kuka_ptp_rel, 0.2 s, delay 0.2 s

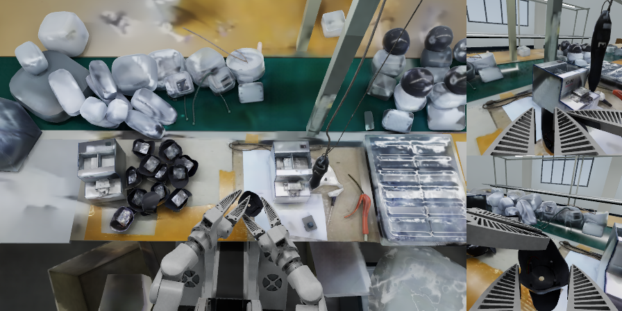R joints -136 3 0 -136 -16 -7 34, 388 -63 106, 81 49 -33, 55 -83 9, 76. L joints 127 -1 14 -142 16 28 -30, 412 -26 144, 76 -56 -33, -58 -81 7, 27. Camera 73 -6 1263, 40 2 -92, 5 -100 0

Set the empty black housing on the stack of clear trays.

R: GRIP(62.6)
L: PTP_REL {A1 3.64, A2 0.82, A3 -1.83, A4 -5.17, A5 -0.68, A6 1.06, A7 -1.65}
L: GRIP(30.8)
